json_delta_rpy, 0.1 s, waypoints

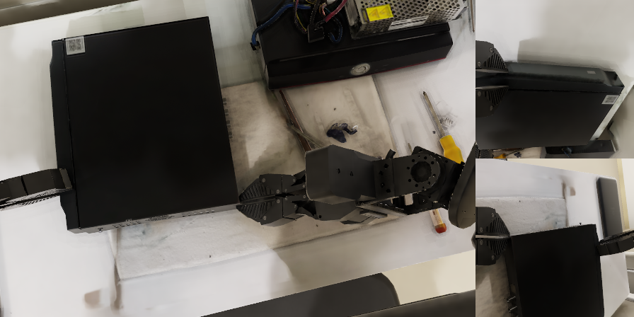R 258 -18 38, 13 72 -69, 98 -20 -3, 3. L 333 217 53, 19 -66 -72, 1 -73 68, 18. Camera 149 23 783, 22 -5 -97, -22 -98 0

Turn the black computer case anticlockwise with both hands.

{"right": {"position": {"x": 6.4, "y": 1.5, "z": 3.1}, "rotation": {"roll": -0.1, "pitch": -0.5, "yaw": 2.4}, "grip": 0.00}, "left": {"position": {"x": -17.4, "y": -3.7, "z": -4.9}, "rotation": {"roll": 0.0, "pitch": 1.5, "yaw": 1.1}, "grip": 0.13}}
